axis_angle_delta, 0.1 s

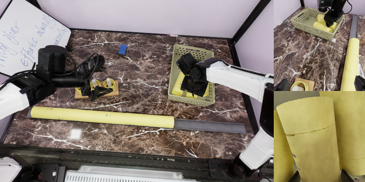R 350 -287 48, 21 -27 -94, -46 -88 15, 55. L 308 102 220, 26 -84 -47, -95 -30 1, 92. Camera 0 5 724, 45 -3 -89, -2 -100 2

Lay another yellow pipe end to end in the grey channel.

right position: -0.3 0.5 -0.5; rotation: 0.94 0.17 0.28 1.8; gripper: 5.5
left position: 0.0 0.0 0.0; gripper: 9.2
